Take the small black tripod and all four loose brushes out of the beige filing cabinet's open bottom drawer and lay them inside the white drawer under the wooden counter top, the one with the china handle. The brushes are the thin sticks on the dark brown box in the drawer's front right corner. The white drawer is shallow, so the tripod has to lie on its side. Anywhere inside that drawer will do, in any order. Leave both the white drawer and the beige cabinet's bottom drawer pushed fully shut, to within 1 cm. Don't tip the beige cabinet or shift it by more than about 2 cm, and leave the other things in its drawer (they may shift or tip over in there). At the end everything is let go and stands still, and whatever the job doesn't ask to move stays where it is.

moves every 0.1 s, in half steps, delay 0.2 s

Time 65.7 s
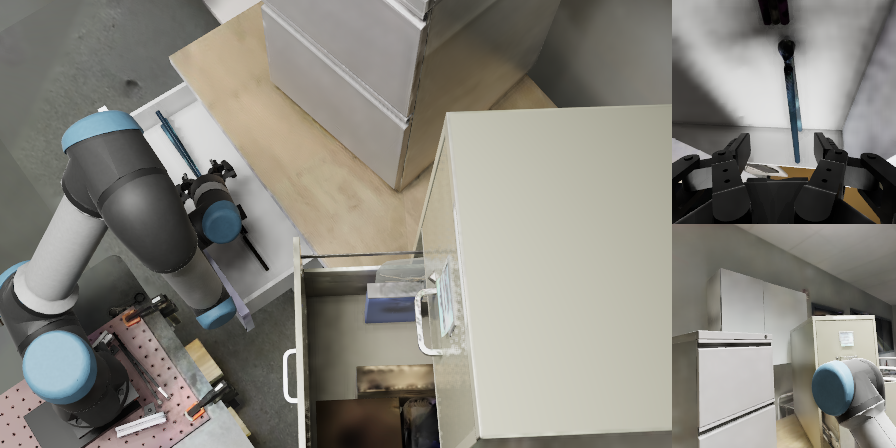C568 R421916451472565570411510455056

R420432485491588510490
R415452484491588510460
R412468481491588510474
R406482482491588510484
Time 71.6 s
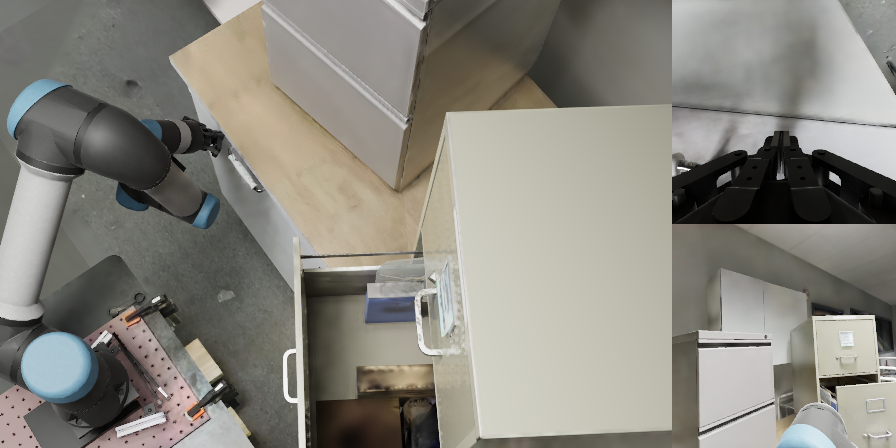C568 R428938482542579544428500569001

R497498499
hold
hold
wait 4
R484486487
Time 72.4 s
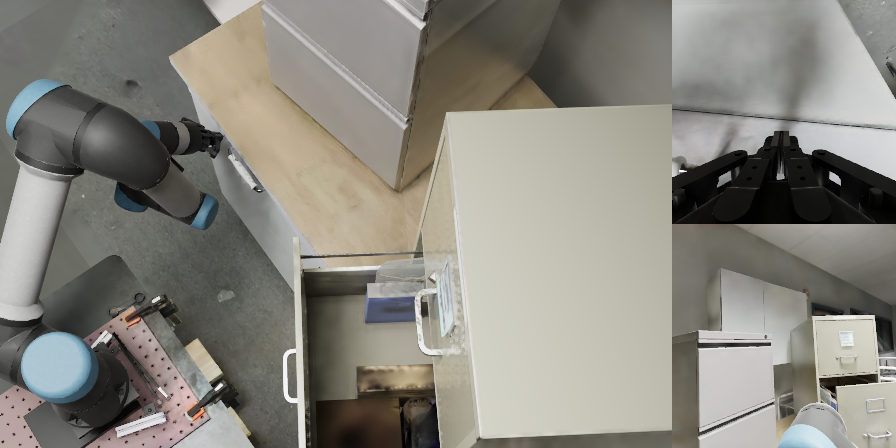C568 R428938482542579544428500569001

R466474472
R447448443
R433426416
R445398386500510500499
R463376365501522502499
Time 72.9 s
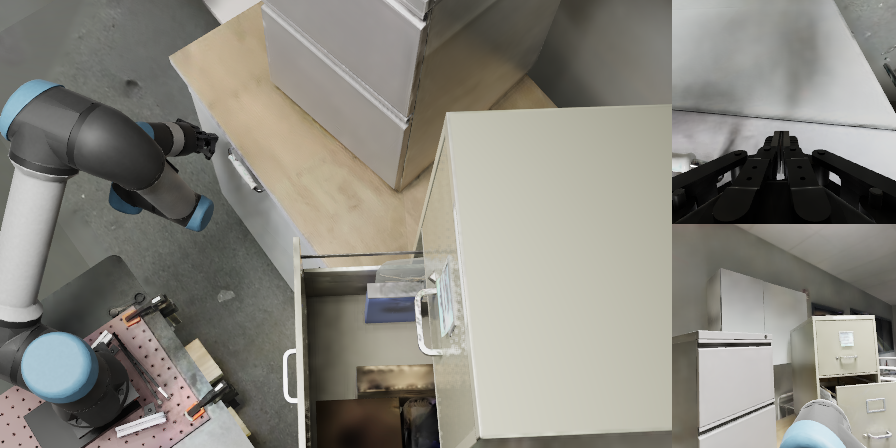C568 R424935479542579544428500569001

R500362351499532503499
R532356345499540503499
R560356344499542503499
R579356343499544503499
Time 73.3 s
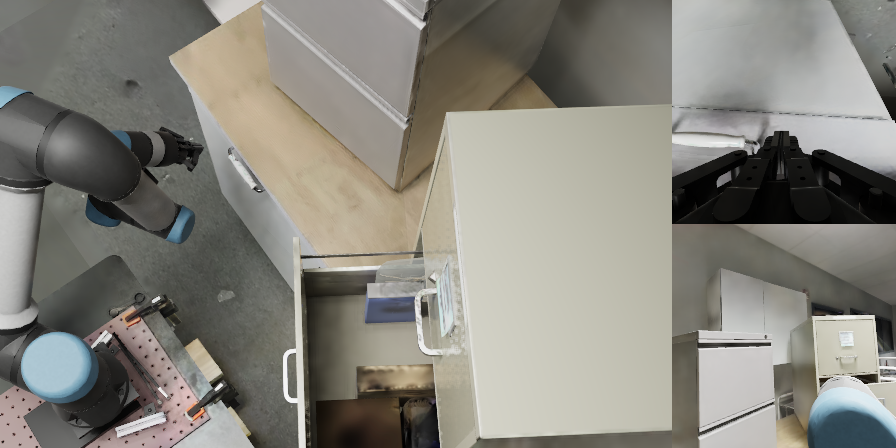C568 R419920464545579541433499574001

R587356344499544503499
R594358344499546503499
R596358343499546503499
R596358343499546503499
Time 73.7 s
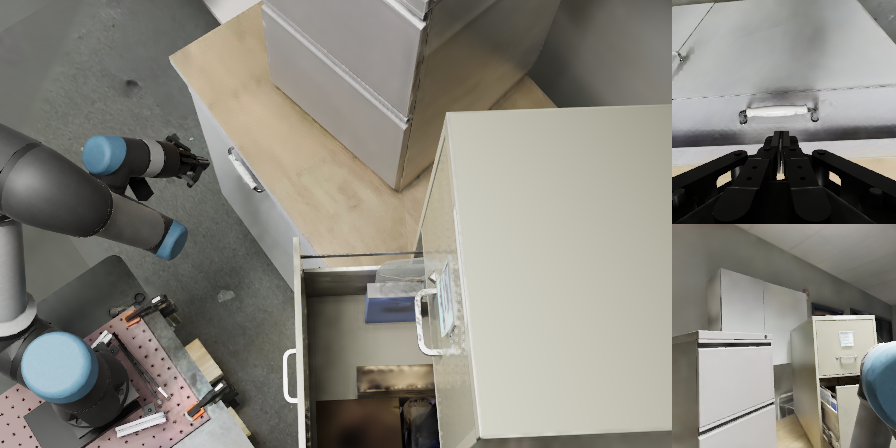C568 R428902446551580532447499585001

R595358341499546503499
R594360339499544503499
R590364334499544503499
R587368331499546503499
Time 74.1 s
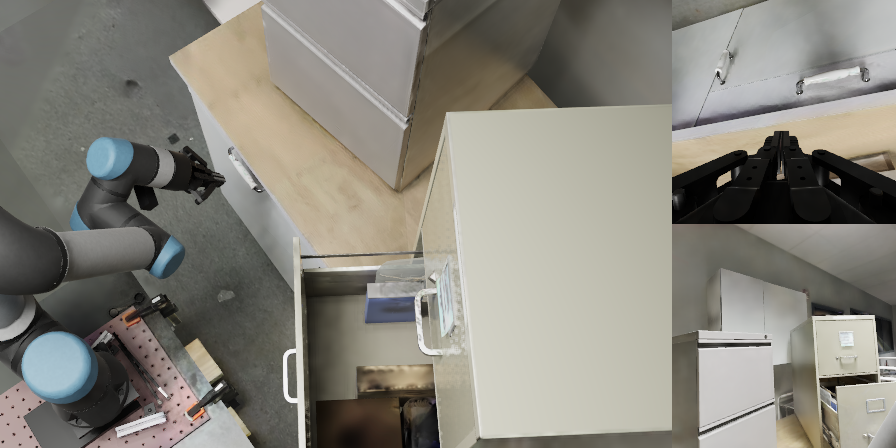C568 R440884427555580522464499593001

R582374325499546503499
R578378320499546503499
R574384313499546503499
R570388310499546503499
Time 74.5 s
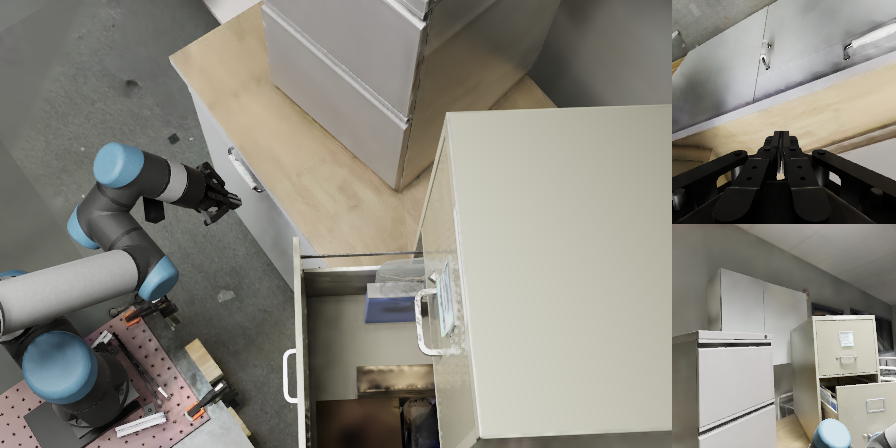C568 R451868407558581511483499598001

R566396303499546503499
R562402298499546503499
R556410294499544503499
R552416293499544503499
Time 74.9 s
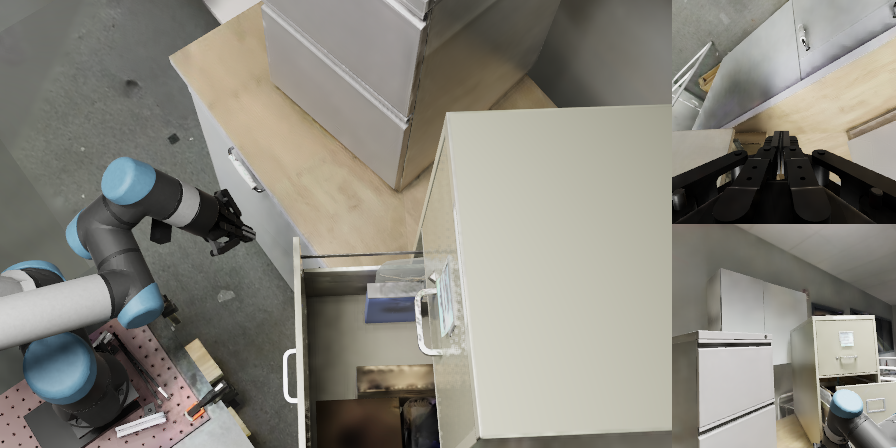C568 R460855384558581499502499600001

R551430309499540503499
R553442325499536503499
R557456349501526502499
R562468368500516500499
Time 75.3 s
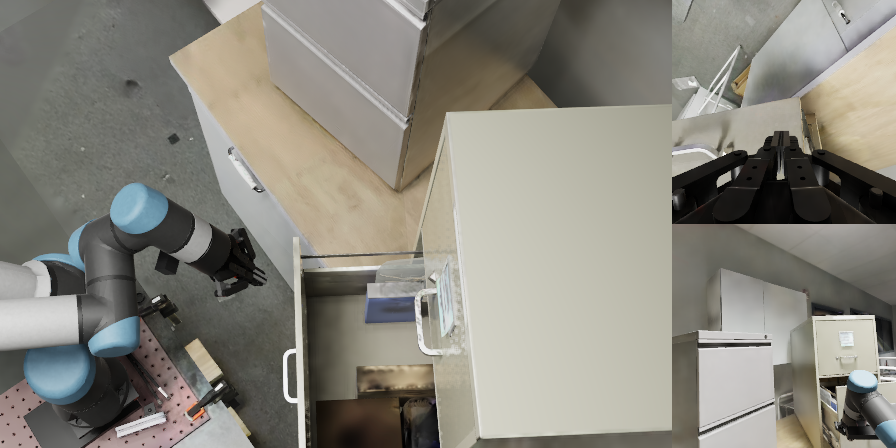C568 R467845360557582488520500598001

R561480394500508500499
R558486415
R544492441
R531496463
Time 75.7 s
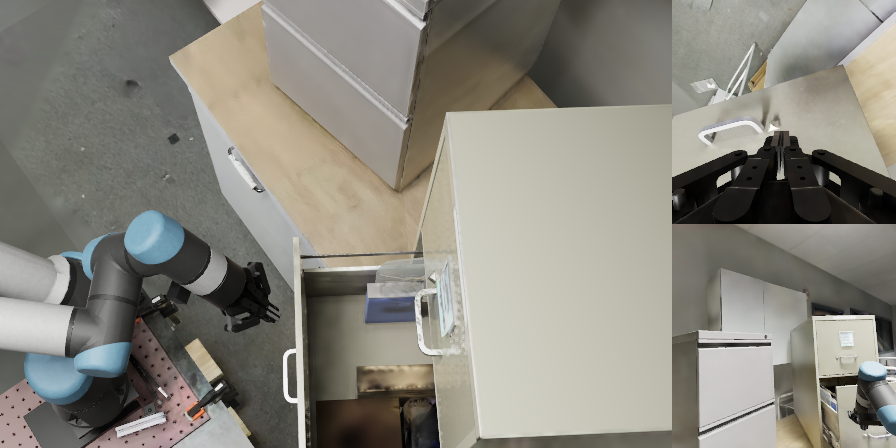C568 R473840344555582484529500596001

R520498478
R511498490
R506498493
R505498496
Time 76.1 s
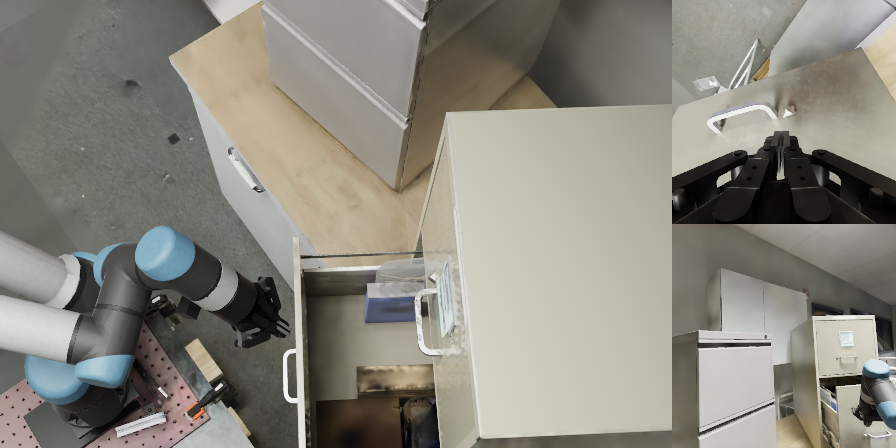C568 R477840338555582483529500596001

R504498499
hold
hold
hold
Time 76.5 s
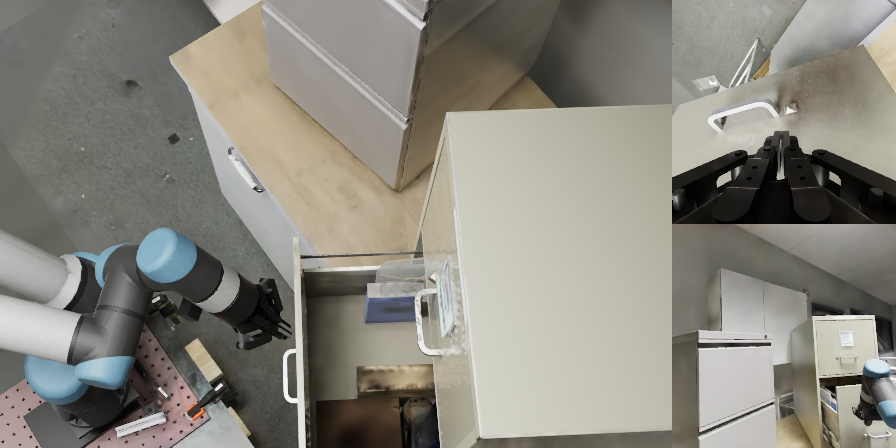C568 R478840338555582483529500596001

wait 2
R504502500
R511502500
R518502502
R522500502
R530500502
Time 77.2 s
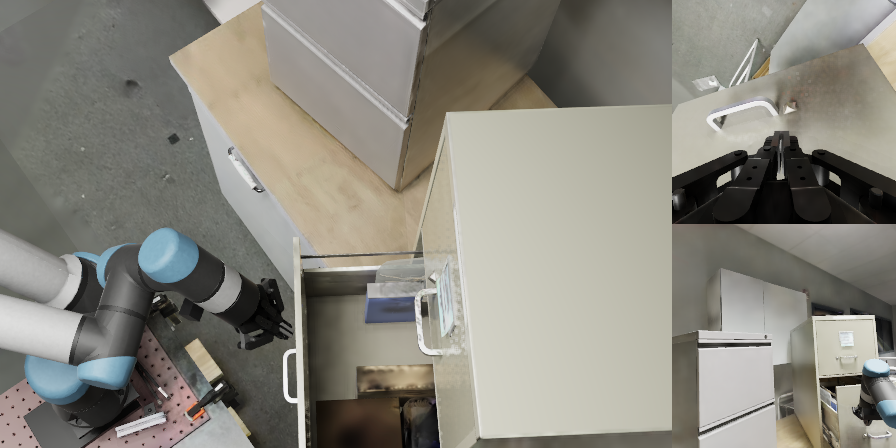C568 R479840338555582483529500596001

R535498502
R546498502
R552498502
R563498502
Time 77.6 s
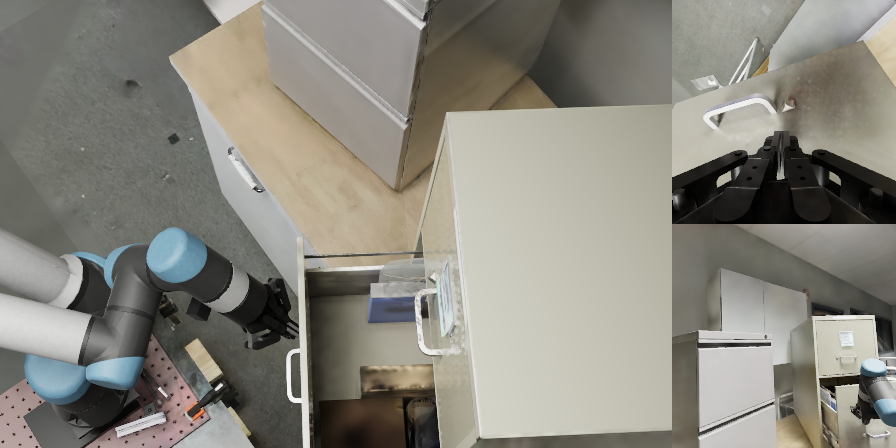C568 R482840338555582483529500596001

R572498503
R582500504
R591500505
R596500505
